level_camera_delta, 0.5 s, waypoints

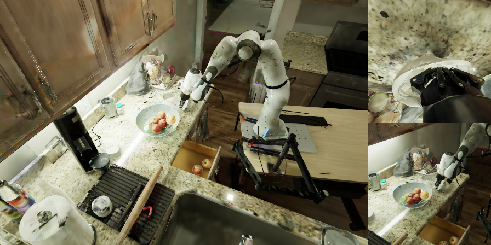R -25 1011 1187, -27 96 11, -26 3 -96, 0. Camera 1027, 0 70 71, 100 0 0

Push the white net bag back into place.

R503493501500500499540
